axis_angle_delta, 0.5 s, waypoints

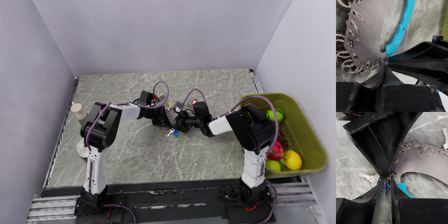R 352 -29 32, 34 83 -45, 92 -39 -4, 9. L 360 -6 29, 7 -79 -61, -19 -62 77, 2. Camera -141 19 881, 57 -2 -82, -6 -100 -2

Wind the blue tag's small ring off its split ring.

right position: 1.0 -0.3 0.0; rotation: -0.31 -0.56 -0.77 2.2; gripper: 0.9
left position: 0.2 0.0 0.0; rotation: -0.34 0.83 -0.44 0.1; gripper: 0.0
